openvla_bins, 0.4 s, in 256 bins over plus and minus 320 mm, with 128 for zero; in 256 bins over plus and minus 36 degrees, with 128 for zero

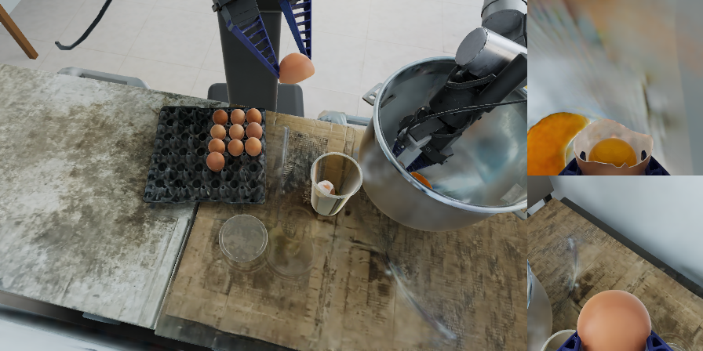R 34 -132 409, 41 88 25, -87 46 -18, 37. L 303 -20 782, -39 64 66, -54 -74 39, 36. Camera 783, 0 -46 -89

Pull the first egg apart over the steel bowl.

128 128 128 128 128 128 76 137 124 143 150 178 131 73
